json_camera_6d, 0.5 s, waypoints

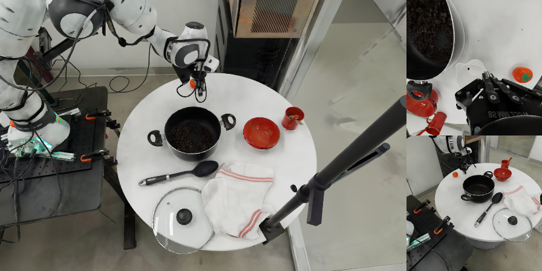R -14 -202 1138, 4 61 79, -36 -73 58, 4. Camera 939, 0 -53 -85
{"arm": {"position": [-0.014, -0.202, 1.138], "rotation": [-0.934, 0.308, -0.184, -0.356, -0.733, 0.580], "gripper": 0.004}}

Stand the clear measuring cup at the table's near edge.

{"arm": {"position": [-0.186, -0.188, 1.096], "rotation": [-0.938, 0.291, -0.188, -0.345, -0.732, 0.588], "gripper": 0.000}}
